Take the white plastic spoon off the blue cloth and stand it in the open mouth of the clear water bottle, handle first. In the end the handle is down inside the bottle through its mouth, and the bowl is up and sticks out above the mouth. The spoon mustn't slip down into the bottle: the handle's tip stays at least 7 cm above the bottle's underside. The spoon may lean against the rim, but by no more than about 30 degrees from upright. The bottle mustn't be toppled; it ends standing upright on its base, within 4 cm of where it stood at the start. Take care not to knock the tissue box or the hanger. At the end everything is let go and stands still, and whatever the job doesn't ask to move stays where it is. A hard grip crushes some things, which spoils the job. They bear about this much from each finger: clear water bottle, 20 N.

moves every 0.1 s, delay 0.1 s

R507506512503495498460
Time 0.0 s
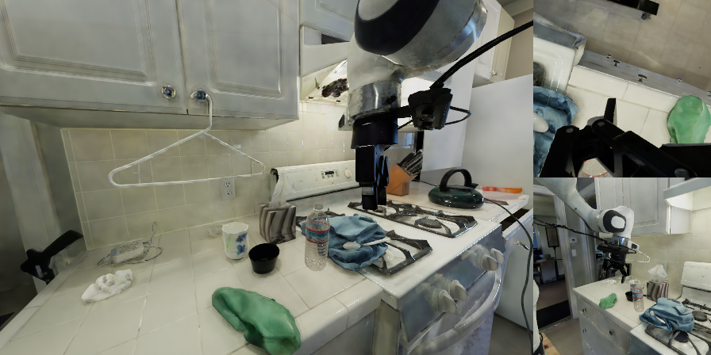C509 R548528324495598479433481429088e606418242

R514513524505490495460
R518517531507488494460
R521521538508485493460
R523522542509482492460
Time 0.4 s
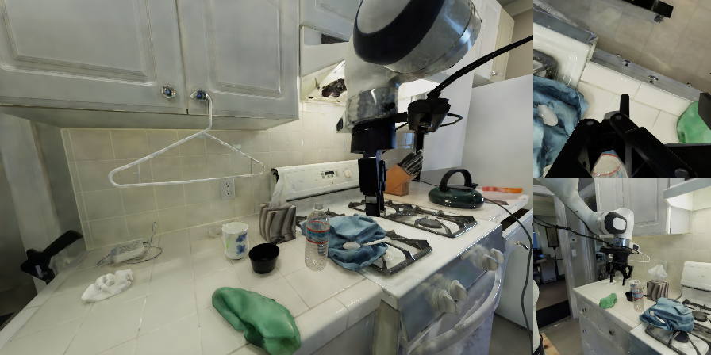C509 R551531329501599483438487423062e605418244

R519516536508485493467
R519516537508484492476
R520517539510482491485
R523520542511479490495
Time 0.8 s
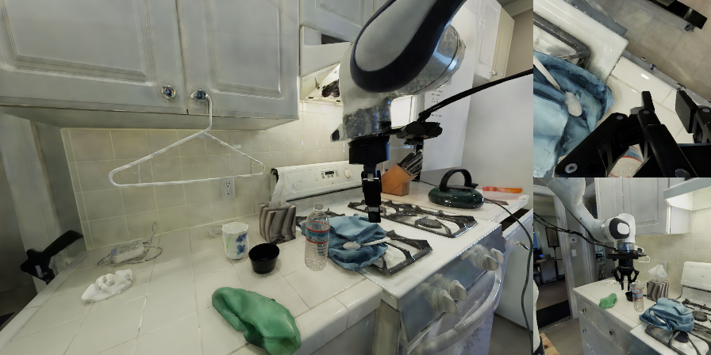C509 R556537338511599493450499413026e602418249

R524523543511478490500
R524526542511477490500
R525528540511477490500
R525530537511477490500
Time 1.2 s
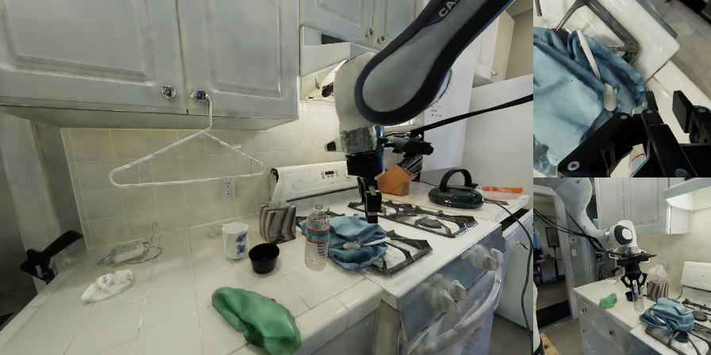C509 R562542349520598506468513406023e599419254

R523529533510479491500
R519524526508483493500
R516522520506488495500
R512519516505491497500
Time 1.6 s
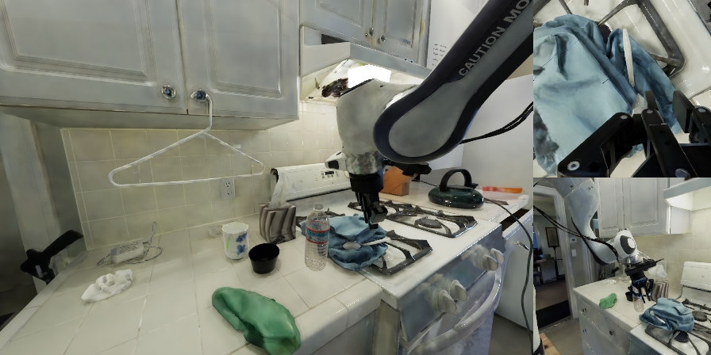C509 R569551360528593523492526404023e596420261

R510517514505493498500
R509515511504495499500
R508512509503496499500
R507510508503497499500
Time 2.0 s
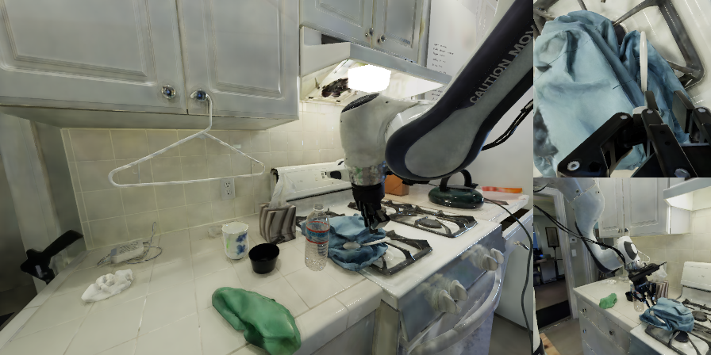C509 R571556364529592528501529404023e594422265

R507509507503498499500
R506508508503498500500
R506508508503498500500
R506507508503498500500
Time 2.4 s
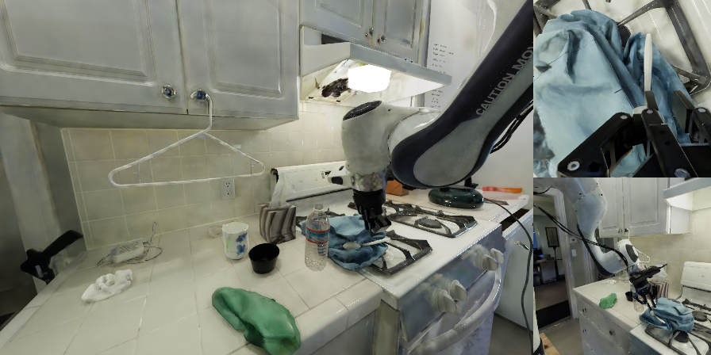C509 R572558366529591531505530405023e593423267

R505505506
R503503505
R502501504
R502500504
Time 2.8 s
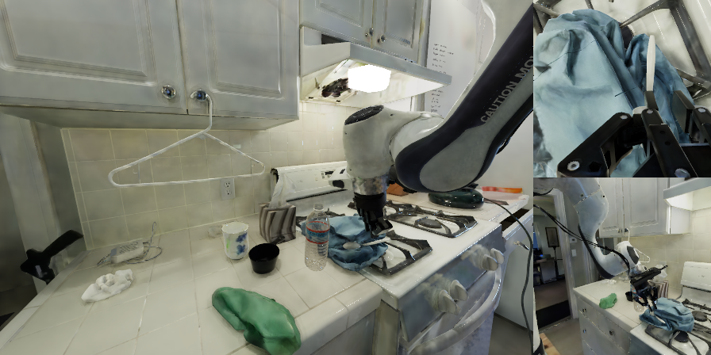C509 R573560366530590532507531405023e593423269

R502500504
R502500504
R503500504
R502500503
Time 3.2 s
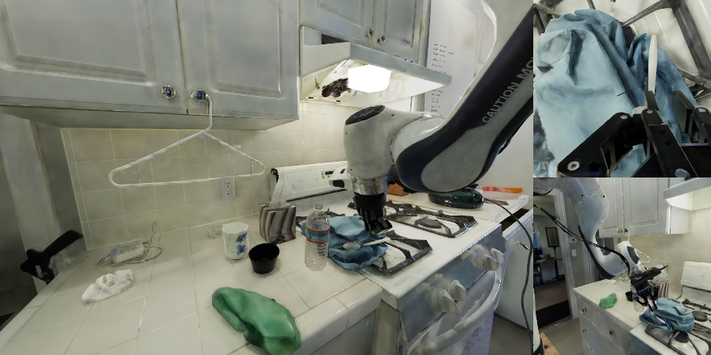C509 R573560367529590533507532406023e593423269

hold
hold
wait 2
R503510503500501499500
R506518506500502498500
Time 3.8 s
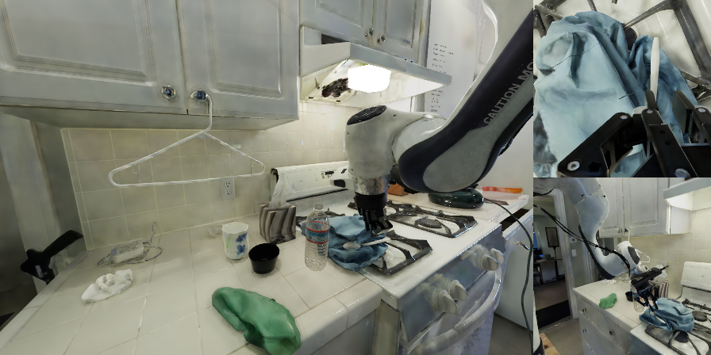C509 R574560367529590533506533406023e593423269

R507521507500502497500
R507522509499502498500
R505519510500502498500
R504515510
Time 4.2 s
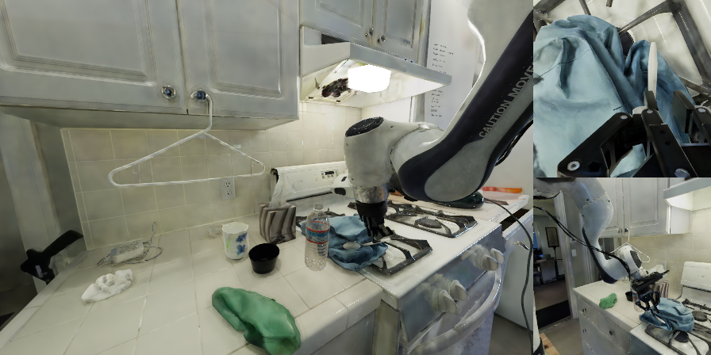C509 R576565368531589532505532406023e591425273

R503512509
R503510507
R502507506
R502506505
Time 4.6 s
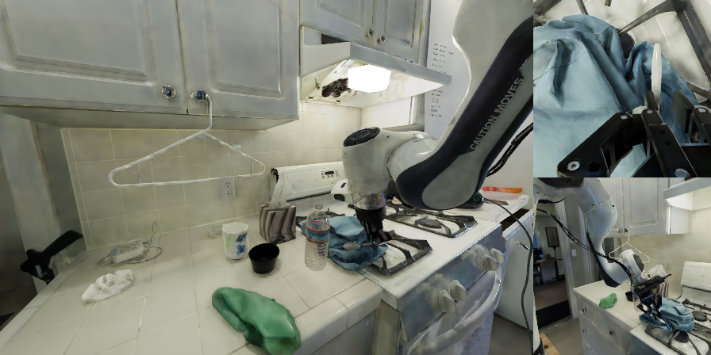C509 R577569370533589532504532405023e589427277

R502505505
R503505505
R503506505
R502504504
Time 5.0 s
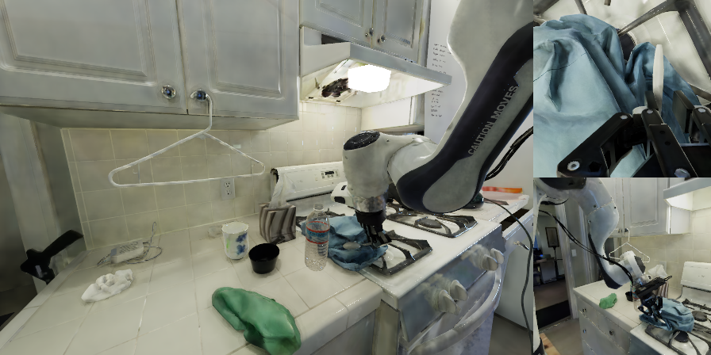C509 R578571370533589532504532406023e589428279

R501502504
R501501503
R500500503
R500500502
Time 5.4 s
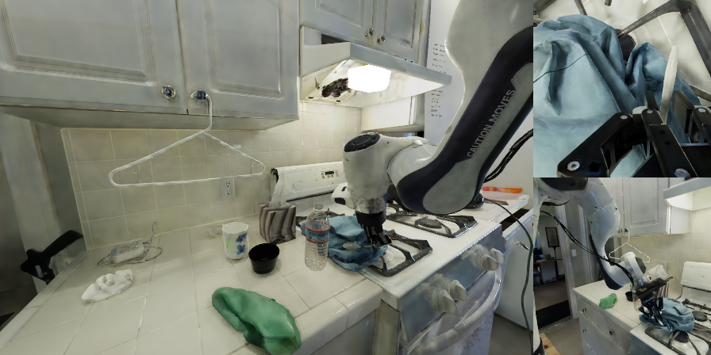C509 R578572371533589532504533406023e588429279

R500500502
R500500502
hold
hold
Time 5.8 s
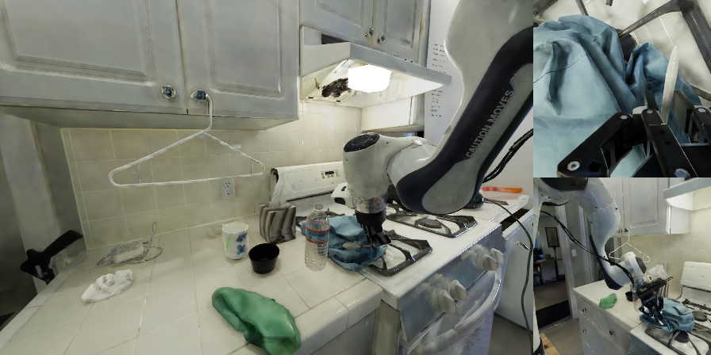C509 R578572371533589532504533406023e588429280

hold
hold
hold
hold
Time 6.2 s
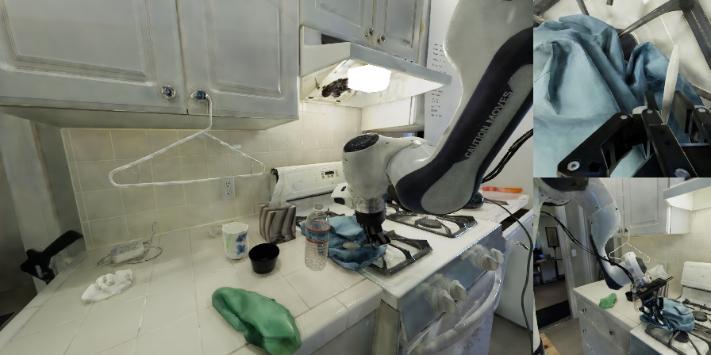C509 R578572372533589532504533406023e588429280

R501500500500500500477
R501500500500500500477
R501500499500500500480
R500500499499500500489
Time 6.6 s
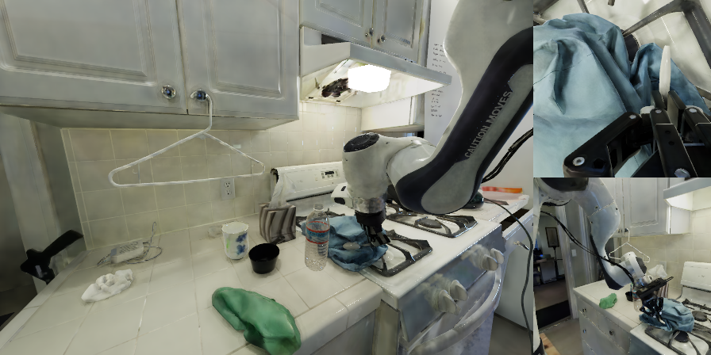C509 R578572372533589532504533406011e588429280

R500500499499500500493
R500500499499500500493
R500500499499500500493
hold
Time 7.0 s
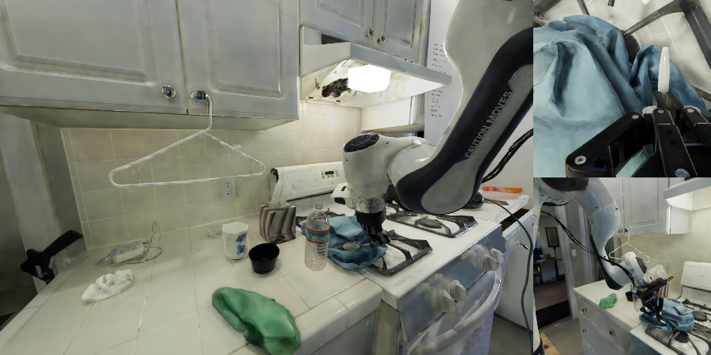C509 R578572372533589532504533406008e588429280

hold
hold
hold
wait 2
R498496496
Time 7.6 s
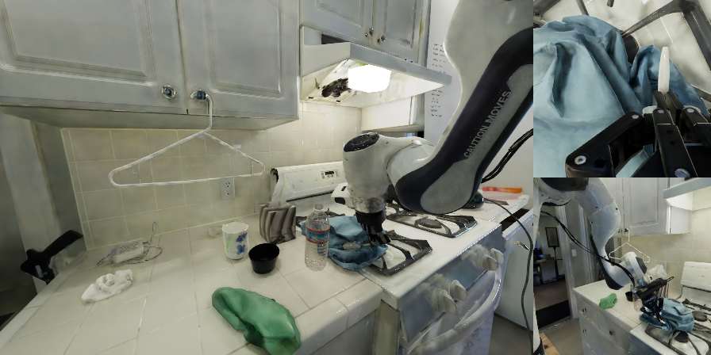C509 R578572372533589532504532405008e588429280

R498493492
R497484487499500501493
R497474483498500502493
R496462481493500508493
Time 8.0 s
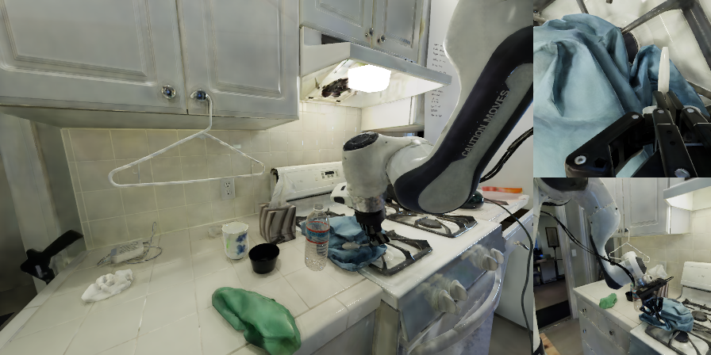C509 R577571371532590531504532405008e589429279

R497453480489500513493
R499449481486499517493
R500450482486498518493
R498454482486497520493
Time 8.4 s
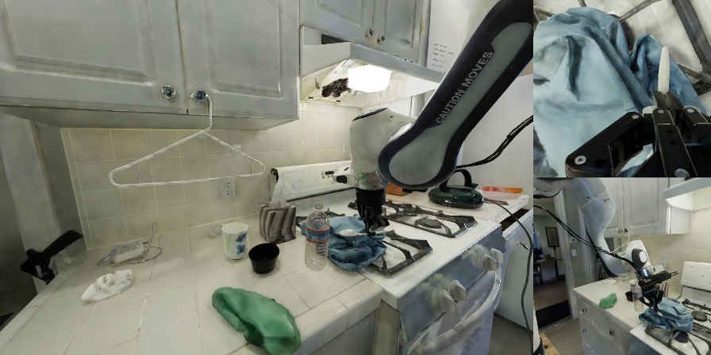C509 R574563370520595523500523403008e593425273

R494459482487497521493
R491463483488497522493
R489465487488497522493
R488466490489497523493
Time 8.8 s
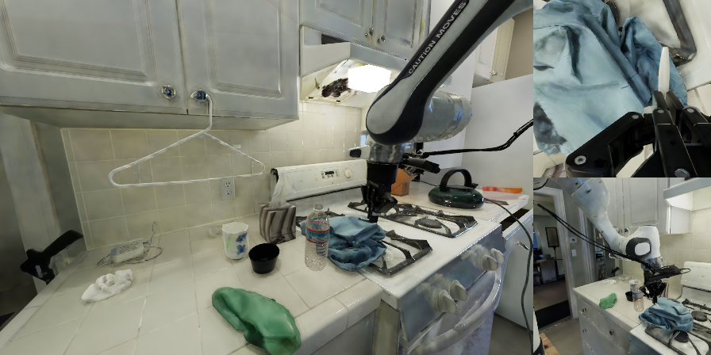C509 R573550367494599509497509400008e598421264

R487466492490497524493
R488467494492498525493
R488468494493498525493
R487469494494498526493
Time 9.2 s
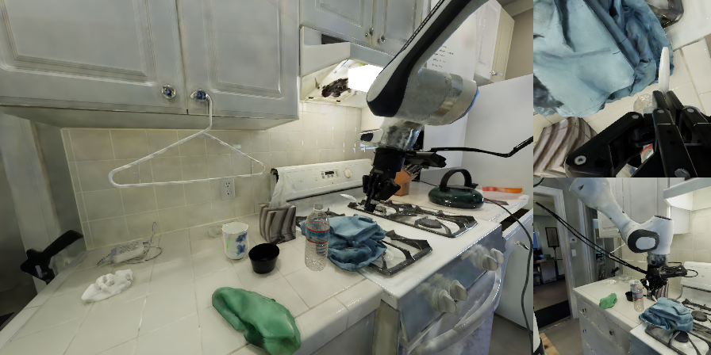C509 R568541366468595501498500400008e601420262

R486470494494498526493
R485471495495498526493
R485472495496498526493
R484474496497499527493
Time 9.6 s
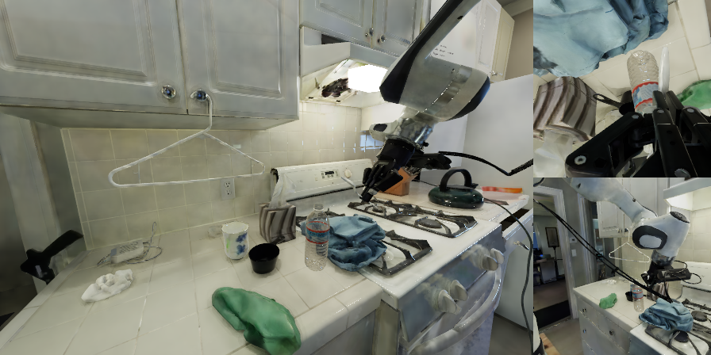C509 R564533365444583497499496400008e603420262

R483476497497499527493
R483479497498499527493
R482480498498499527493
R481482498499499527493
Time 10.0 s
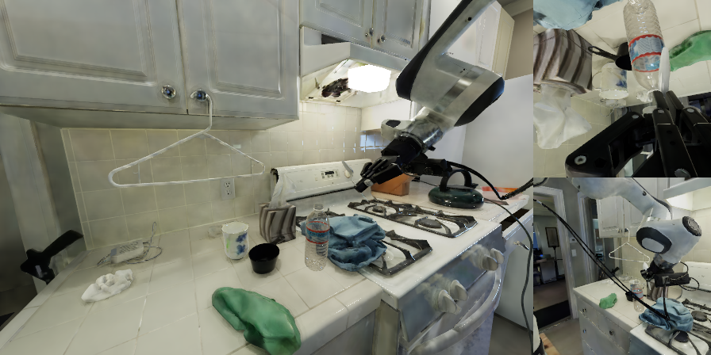C509 R558525365423564497500496400008e604421263

R480483498499500526493
R479484497499500526493
R477486496500500527493
R476488495500500527493
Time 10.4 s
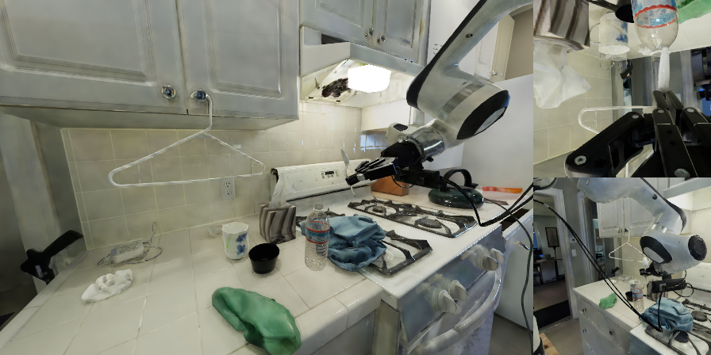C509 R552520365409541500499498400008e604422268

R475491493501501527493
R475495492500500520493
R477499491499499513493
R479499491498498508493
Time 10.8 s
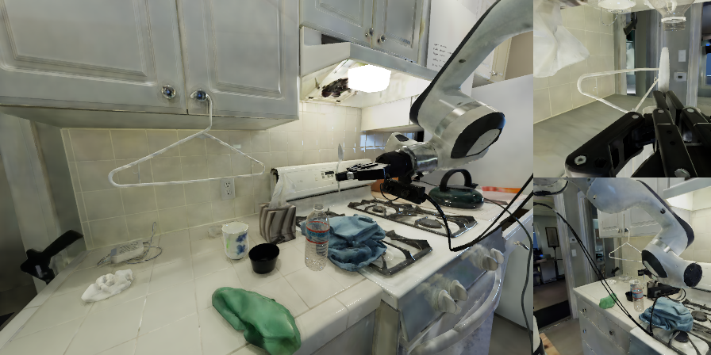C509 R545517366402518503497500400008e603425274

R481497491498498505493
R483496491498498504493
R485497491498498504493
R485498490498498503493
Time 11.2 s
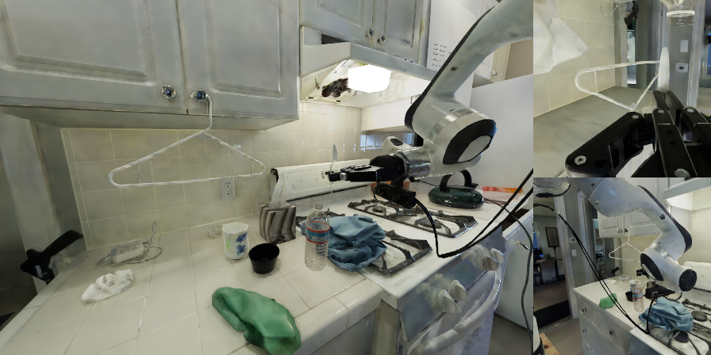C509 R540517366401513503497501400008e602426276

R485500490498498503493
R485501489498498503493
R488501489498498502493
R491502489498498502493
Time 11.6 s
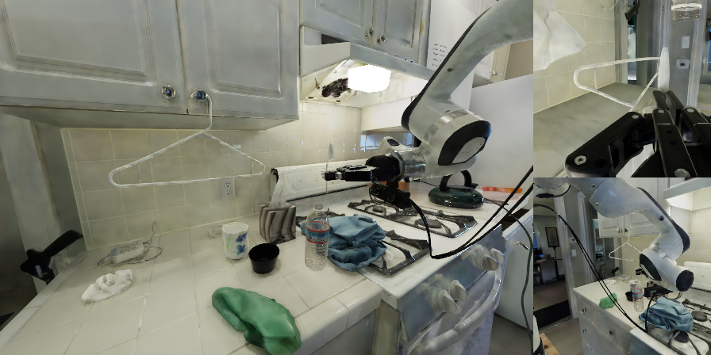C509 R537516366401511503497501400008e601426276

R494501490497498501493
R495501490497498501493
R495501490497498501493
R495501490497498501493
R496500491497498501493
